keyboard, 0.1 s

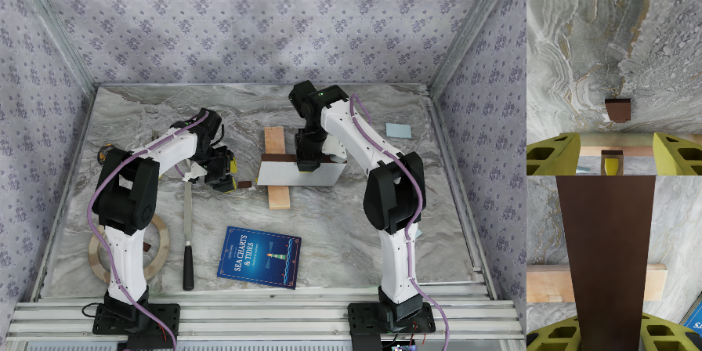R 105 844 517, -13 99 -1, 5 -1 -100, 22. L -86 926 516, 47 88 0, -1 1 100, 45. Camera 971, 0 87 49, 100 0 0

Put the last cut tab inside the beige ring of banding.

R> x22 L> d3 f5 x1
